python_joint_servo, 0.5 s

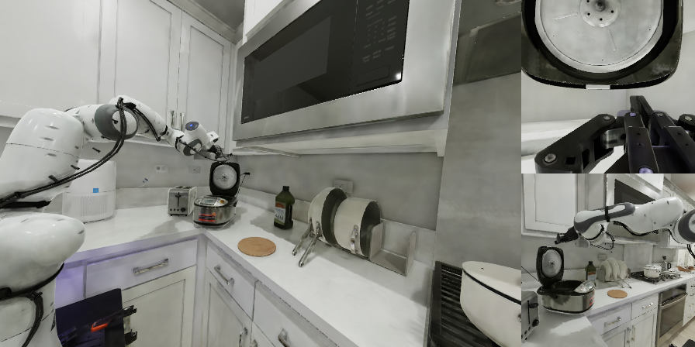R joints 44 14 -13 -90 30 168 -31, 700 435 434, 72 56 -41, -62 79 -2, 0. Camera 136 -618 381, 69 72 -3, 72 -69 7
arm.servo_j([0.776, 0.252, -0.221, -1.573, 0.522, 2.939, -0.548])
arm.gripper.move(0.000)

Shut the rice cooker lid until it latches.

arm.servo_j([0.722, 0.547, -0.173, -1.206, 0.567, 2.985, -0.524])
